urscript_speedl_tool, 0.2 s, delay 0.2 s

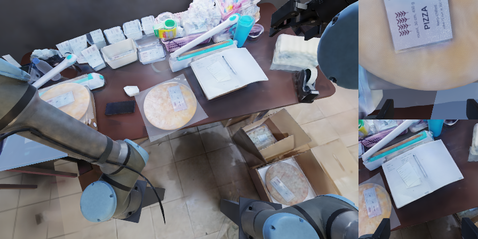R 252 305 359, -11 89 44, 99 15 -6, 88. L -804 623 353, -4 100 -5, 28 -3 -96, 88. Camera 760, -8 91 40, 100 8 0

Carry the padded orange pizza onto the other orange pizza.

speedl(in_tool([0.157, -0.457, 0.301, 0.50, -0.32, -0.06]), a=5) # right
rq_move(0) # right
speedl(in_tool([0.000, 0.000, 0.000, 0.00, 0.00, 0.00]), a=5) # left
rq_move(0) # left
